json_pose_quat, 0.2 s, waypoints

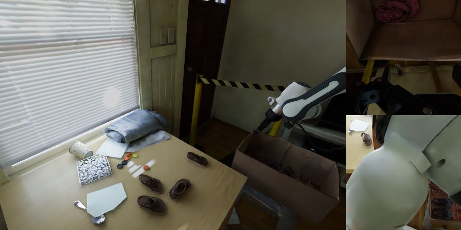R 607 -174 168, 31 8 -95, -26 97 -1, 88. Camera 176 702 754, 73 -45 -52, -51 -86 3
{"arm": {"position": [0.607, -0.174, 0.168], "rotation": [0.161, -0.130, 0.978, 0.017], "gripper": 0.088}}

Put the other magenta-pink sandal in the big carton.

{"arm": {"position": [0.609, -0.175, 0.167]}}
